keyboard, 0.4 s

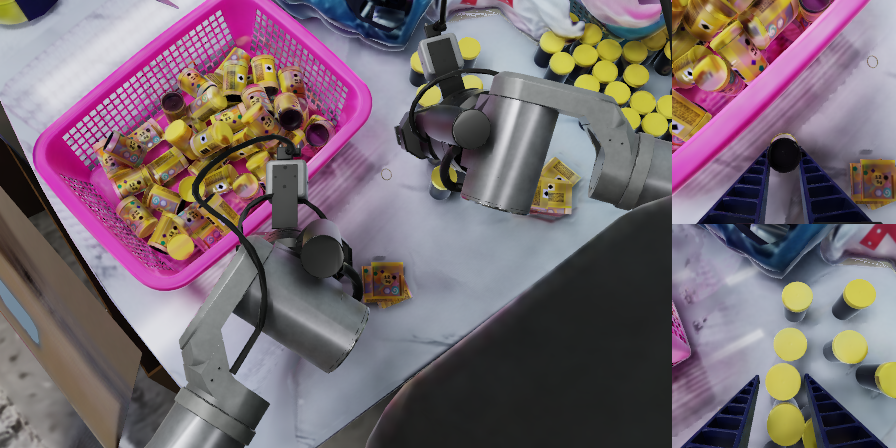R 121 858 439, -17 81 55, 96 0 29, 47. L -45 857 273, -1 87 50, 100 0 3, 28. Camera 899, 0 94 33, 100 0 0

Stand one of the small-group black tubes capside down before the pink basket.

R> f4 w1 x28 L> f5 z13
